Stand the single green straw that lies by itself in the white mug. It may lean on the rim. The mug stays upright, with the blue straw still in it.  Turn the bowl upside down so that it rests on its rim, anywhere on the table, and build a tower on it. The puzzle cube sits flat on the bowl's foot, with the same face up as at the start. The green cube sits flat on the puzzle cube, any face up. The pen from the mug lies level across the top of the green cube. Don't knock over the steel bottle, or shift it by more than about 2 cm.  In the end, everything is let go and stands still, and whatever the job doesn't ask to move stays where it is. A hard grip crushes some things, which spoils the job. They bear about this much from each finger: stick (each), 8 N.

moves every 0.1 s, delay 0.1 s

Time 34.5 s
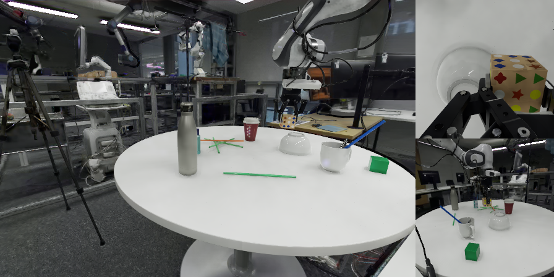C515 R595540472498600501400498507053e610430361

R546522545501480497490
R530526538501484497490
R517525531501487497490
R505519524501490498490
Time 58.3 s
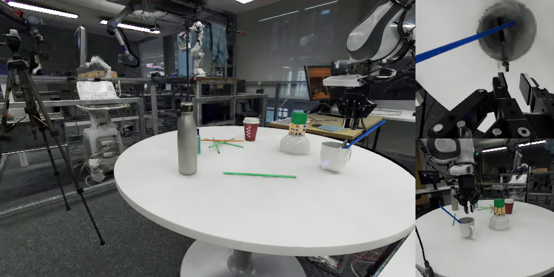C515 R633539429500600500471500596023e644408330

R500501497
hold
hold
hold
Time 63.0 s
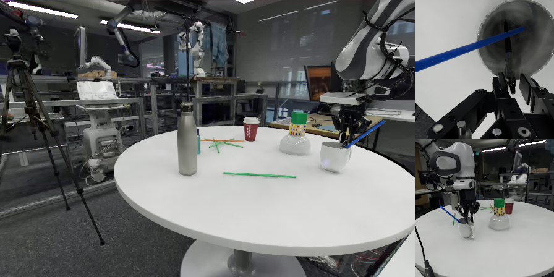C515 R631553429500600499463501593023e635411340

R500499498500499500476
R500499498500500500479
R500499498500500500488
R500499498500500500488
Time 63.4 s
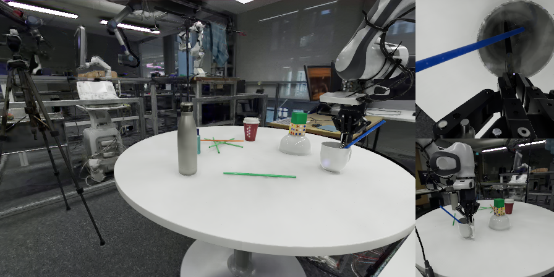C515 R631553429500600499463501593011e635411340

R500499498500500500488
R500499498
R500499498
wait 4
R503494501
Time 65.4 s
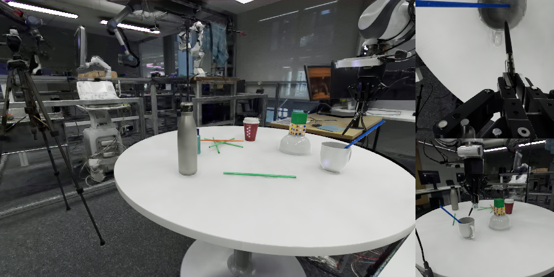C515 R642521437487599497467498594011e647409330

R467489576491507531490
R465501585490507531490
R465511590490506531490
R464523589490505531490
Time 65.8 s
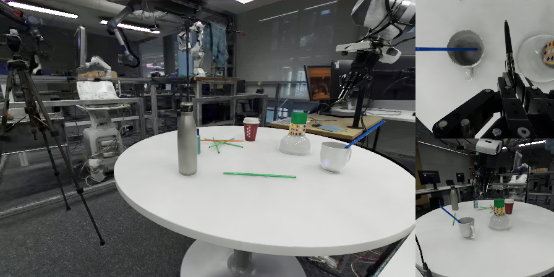C515 R631513453452587493479496598011e639415347

R464532587491505532490
R469540576492504528490
R474543567493503525490
R481538551495502519490
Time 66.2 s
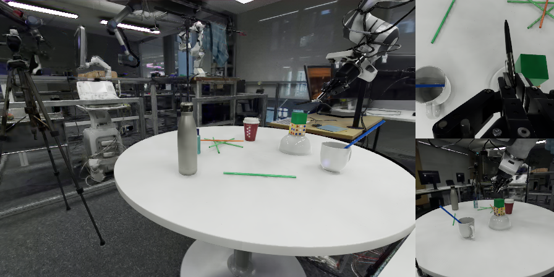C515 R621520472428569491487499599011e636429370

R485531540496501515490
R490521528498500509490
R493512521499500506490
R495508515499500504490
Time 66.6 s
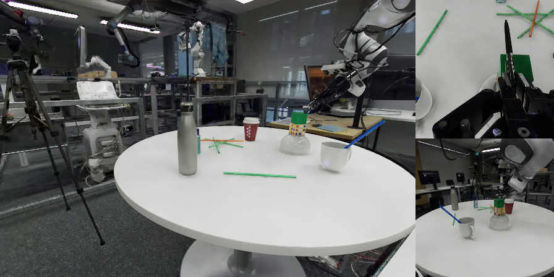C515 R619526479422561489487501599011e638440380

R496506512499501504490
R496507511499502504490
R497509510498502504490
R498510508498501503490
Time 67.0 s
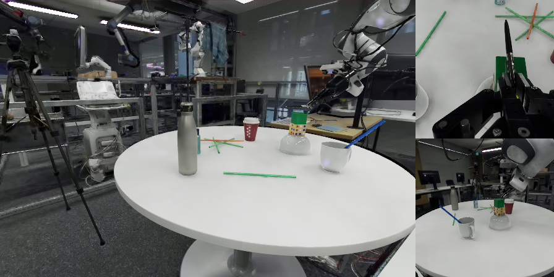C515 R618525481421560490487500599011e638441381

R499509506
R499505504
R499501502
R499497501
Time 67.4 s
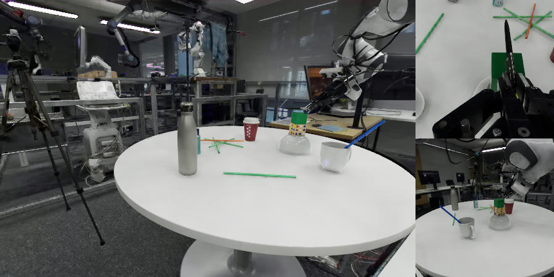C515 R618529483419558489487501599011e639444383

R499496499
R500497499
R500499498
R500499497
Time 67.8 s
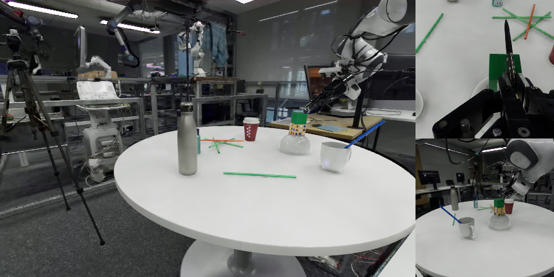C515 R618528483419558489487501599011e639445383

R500499497
R500499497
R500499497
R500499497
R500503497
R499507496
R499510496
R499511497
R498512498
R498512500
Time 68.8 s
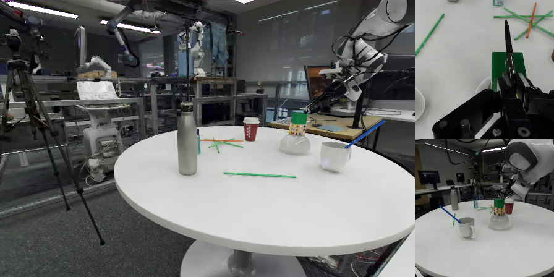C515 R618529482419558488488503599011e639445383

R498513501
R499513502503500499490
R499512503503500499490
R500511504503500499490
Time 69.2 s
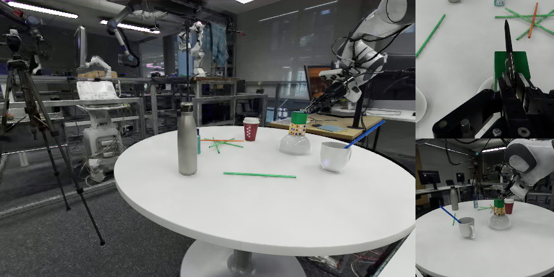C515 R617531481419557488488504599011e639445383

R500510505504500499490
R500510505504500499490
R500510505504500499490
R499509505503500499490
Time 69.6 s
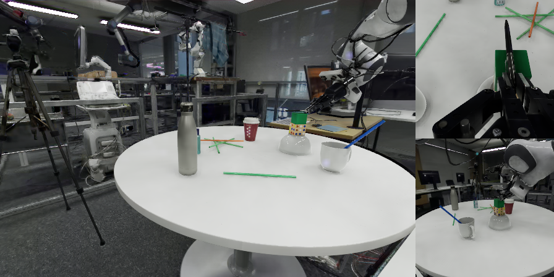C515 R617531481419558488487503599011e639445383

R499506504
R499503503
R500503502
R500503502
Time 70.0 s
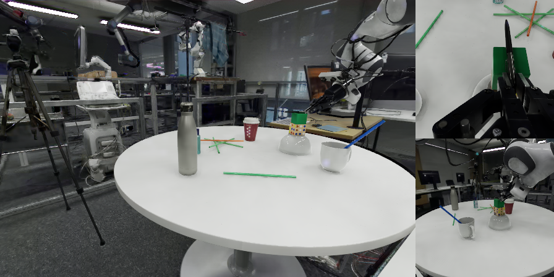C515 R617532482419558489487501599011e639445384

R500503501
R500503501
R500503500
R500502500
R500502500
R500502500
R500502500
R501502500
R500502500
R500501500500500499540
R500500500500500499540
R500500500500500499540
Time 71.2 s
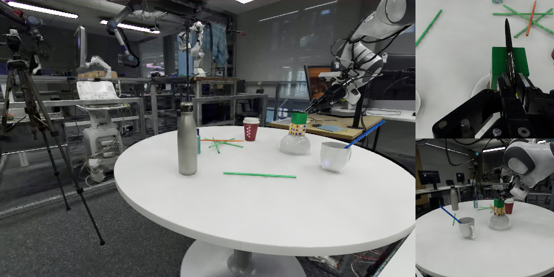C515 R617534483420559490488500599021e639445384

R500495498499500500540
R511484499500500501540
R522475501500500501540
R533464502501498501538
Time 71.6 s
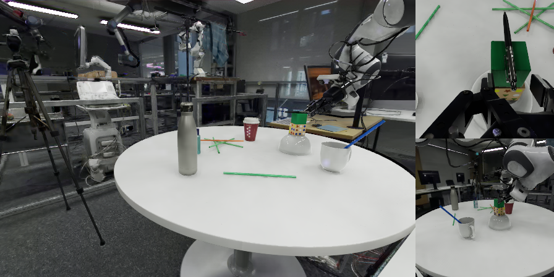C515 R618535483421560491489500599058e639446384

R538455501502495500529
R529452496506485497460
R518454492510477493460
R492463479514469490460
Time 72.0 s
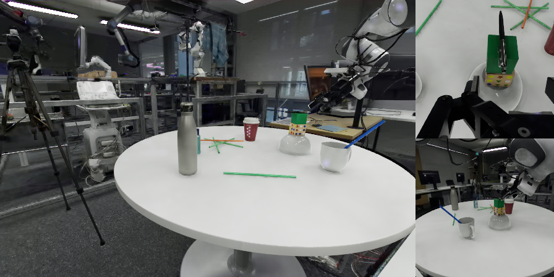C515 R627528485423563490484496599076e641446384

R472471467515465489460
R452479453516461489463
R442483444517460489473
R438486437517461491483
